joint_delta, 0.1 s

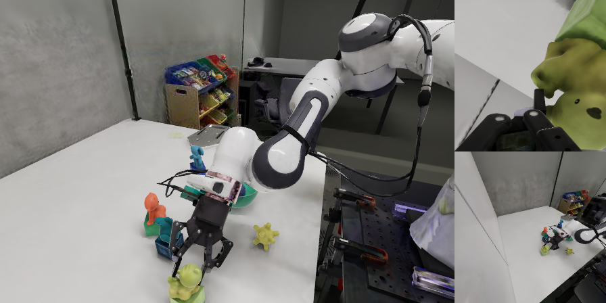R joints -59 83 55 -126 -49 166 -100, 502 247 108, 6 77 -63, -86 -28 -42, 51. Camera 318 479 571, 33 -80 -50, -93 -38 0

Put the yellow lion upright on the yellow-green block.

R511495491504497510505468
